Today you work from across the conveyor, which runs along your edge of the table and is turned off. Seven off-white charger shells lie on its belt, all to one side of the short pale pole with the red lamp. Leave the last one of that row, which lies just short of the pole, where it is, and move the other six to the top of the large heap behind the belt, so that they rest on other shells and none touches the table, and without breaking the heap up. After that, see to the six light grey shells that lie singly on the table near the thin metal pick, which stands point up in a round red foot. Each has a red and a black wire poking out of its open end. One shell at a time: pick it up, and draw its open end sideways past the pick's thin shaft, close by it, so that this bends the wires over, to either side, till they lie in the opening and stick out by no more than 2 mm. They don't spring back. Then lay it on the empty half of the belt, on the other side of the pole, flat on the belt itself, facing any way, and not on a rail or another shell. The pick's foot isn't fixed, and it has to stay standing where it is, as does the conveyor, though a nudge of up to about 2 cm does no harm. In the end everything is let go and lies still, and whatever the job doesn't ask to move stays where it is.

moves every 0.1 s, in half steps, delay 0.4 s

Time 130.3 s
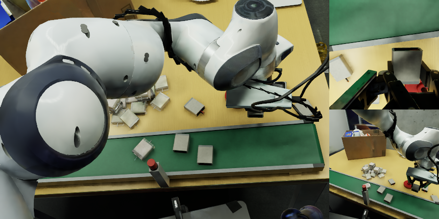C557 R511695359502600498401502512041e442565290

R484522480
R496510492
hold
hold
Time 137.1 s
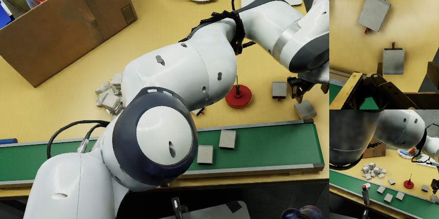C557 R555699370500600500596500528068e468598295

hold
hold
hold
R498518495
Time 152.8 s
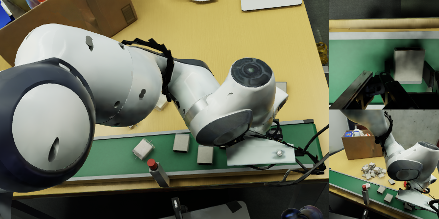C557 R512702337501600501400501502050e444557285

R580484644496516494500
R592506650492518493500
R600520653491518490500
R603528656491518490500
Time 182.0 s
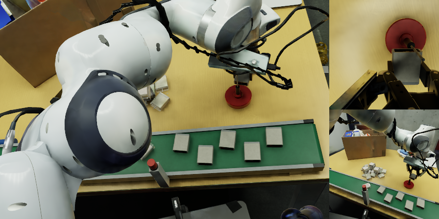C557 R513695390500600500406500533041e453585297

R606498443498496499490
R619498422498490499490
R603494389500482500490
R582490365499474502490
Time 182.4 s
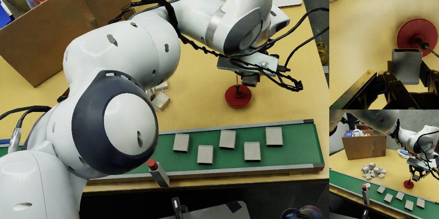C557 R521695387500600500406500533041e456585296

R546486347499470502490
R516480334499466502490
R499480330501468503490
R489480329501472503490
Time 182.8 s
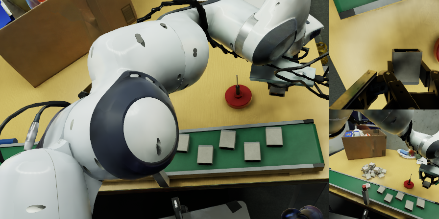C557 R537696376501600500404501527041e461583295

R487496358502482501490
R490510387502490501490
R493522434
R497528472
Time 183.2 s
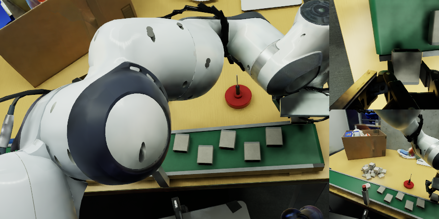C557 R543696349500600499400500509041e461570291

R503518499
R511508512
R518498515
R523496514
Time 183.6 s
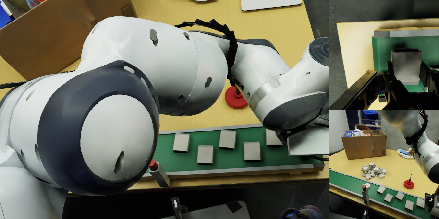C557 R541699334499600498400499505041e459563288

R523494514
R523496514
R521496512
R518496510
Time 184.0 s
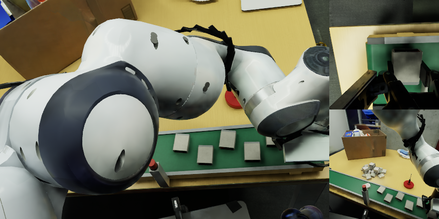C557 R539701333499600498400499504041e459563288

R512498508
R506502506
R501504504
R497506503
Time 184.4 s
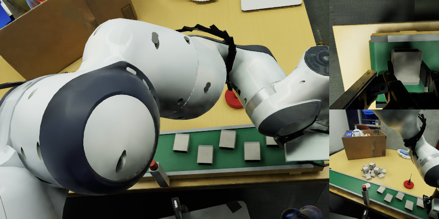C557 R541700334500600500400500505041e460563288

R496508501
R498506499
hold
hold
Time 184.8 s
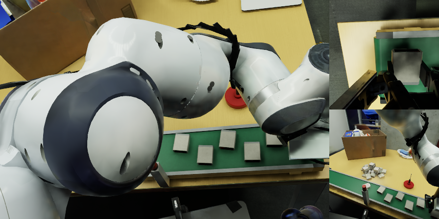C557 R542699335500600500400500505041e460563288

hold
hold
hold
hold
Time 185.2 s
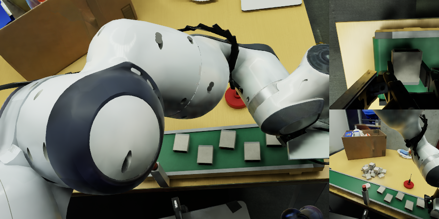C557 R542701335500600500400500505041e460564288

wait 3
R499508497
R499518497
R501518498500500500514
R500516500500498500509
R501512503500498500509
R501508504
R501506504
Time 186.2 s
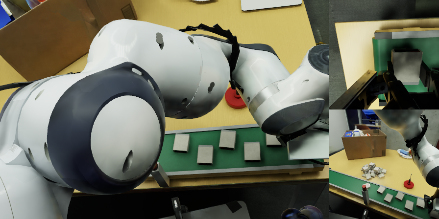C557 R542701335500600500400500505041e460564288

R499506502
R499506502
R500504500
hold
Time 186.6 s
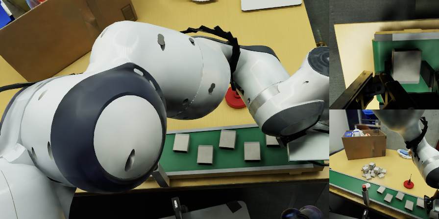C557 R542702335500600500400500505050e461565288

hold
hold
hold
hold
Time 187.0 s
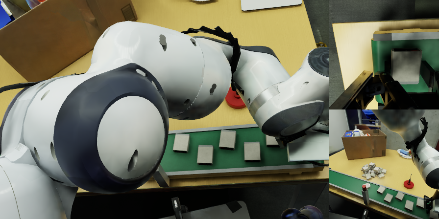C557 R542703335499600500400499505050e461565288

R502476501
R502450501
R501400498501500498539
R498356495500500500539
R486340491497502501536
R474342485497504503527
R467390478496506505518
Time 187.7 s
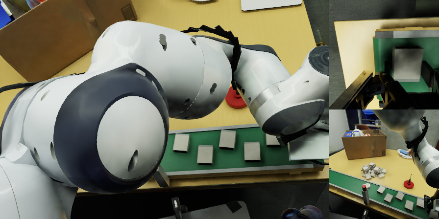C557 R544700336501600501400501504053e460563287

R467438474496506505509
R470476471494506504500
R475494468492506504500
R478496471492506504500
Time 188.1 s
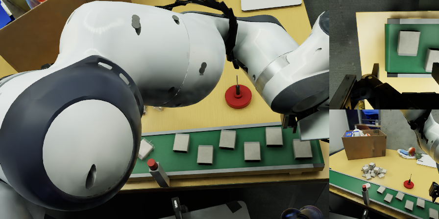C557 R546678339502600502400502502088e458555283

R481492476493506502500
R482490483495504502500
R487488489
R493490496
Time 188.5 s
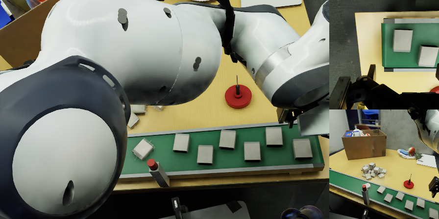C557 R544676337501600503400501502089e456551280

R499494497
hold
hold
hold
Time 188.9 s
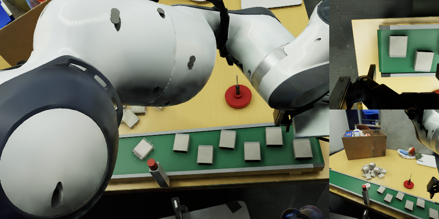C557 R542676335500600500400500504089e455550280

R503502503
R503502503
R503502503
R503502503
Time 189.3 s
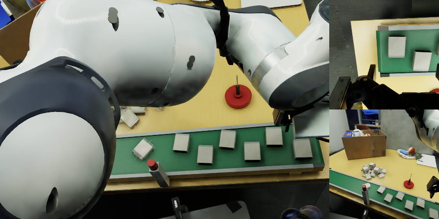C557 R542675335499600500400499505089e455550279

R503502503
R503502503
R503502503
R503502503
R503502503
R503502503
R503502503
R503502503
R502504501
R502504501
R503504499
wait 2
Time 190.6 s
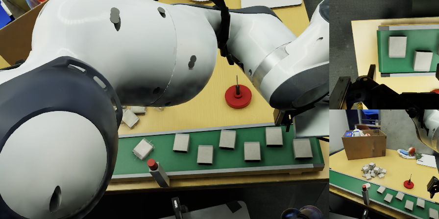C557 R542675335499600500400499505089e455550279

done
